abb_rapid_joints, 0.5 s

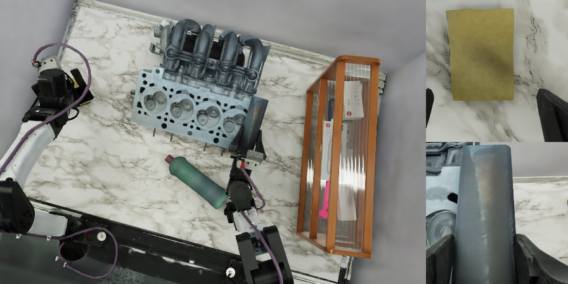R joints 30 109 32 87 29 -4, 429 -160 155, 99 -1 15, -1 -100 -2, 50. L joints 10 101 65 -14 -18 -21, 418 425 87, 54 42 -73, 60 -80 -1, 87. Camera 249 -94 1072, 13 4 -99, 25 -97 0
T_ROB_R: MoveAbsJ [29.7,109.5,32.2,86.6,29.4,-3.8], vmax, fine, tool0;
T_ROB_R: g_MoveTo 49.9;
T_ROB_L: MoveAbsJ [9.8,101.4,65.1,-13.8,-18.3,-20.8], vmax, fine, tool0;
T_ROB_L: g_MoveTo 87.4;

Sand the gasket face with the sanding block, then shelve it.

T_ROB_R: MoveAbsJ [29.1,111.0,35.1,85.3,28.6,-3.7], vmax, fine, tool0;
T_ROB_R: g_MoveTo 29.6;
